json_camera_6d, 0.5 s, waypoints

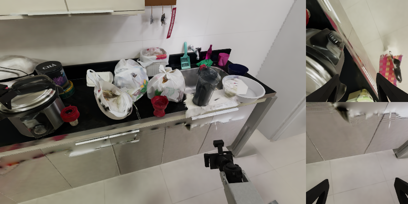R 329 284 816, 4 -4 100, 99 -11 -4, 89. L -557 36 557, -1 76 65, -20 63 -75, 51. Base. Camera 667, 1 -76 -65
{"right": {"position": [0.329, 0.284, 0.816], "rotation": [-0.116, -0.992, -0.038, 0.992, -0.114, -0.043], "gripper": 0.089}, "left": {"position": [-0.557, 0.036, 0.557], "rotation": [0.980, 0.140, -0.142, -0.199, 0.635, -0.747], "gripper": 0.051}, "base": [0.000, 0.000, 0.000]}

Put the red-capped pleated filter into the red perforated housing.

{"right": {"position": [0.329, 0.284, 0.816], "rotation": [-0.116, -0.992, -0.038, 0.992, -0.115, -0.043], "gripper": 0.089}, "left": {"position": [-0.557, 0.036, 0.557], "rotation": [0.980, 0.141, -0.144, -0.201, 0.635, -0.746], "gripper": 0.052}, "base": [0.024, -0.004, -0.043]}
